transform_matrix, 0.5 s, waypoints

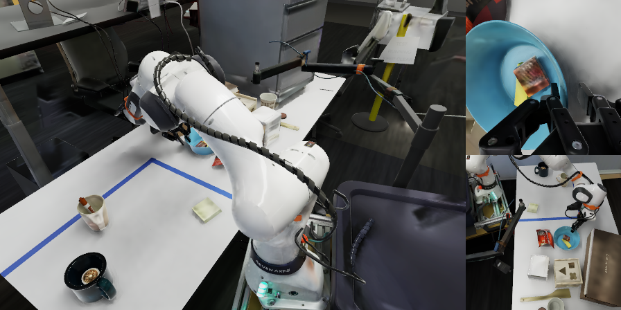R 522 462 53, 15 -40 -90, -36 83 -43, 30. Camera -412 -4 797, 75 20 -63, 26 -97 0
matrix: -0.919 -0.362 0.154 0.522 -0.393 0.829 -0.397 0.462 0.016 -0.426 -0.905 0.053; gripper: 0.030

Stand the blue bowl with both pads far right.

matrix: -0.913 -0.363 0.187 0.530 -0.408 0.812 -0.417 0.462 0.000 -0.457 -0.890 0.056; gripper: 0.000
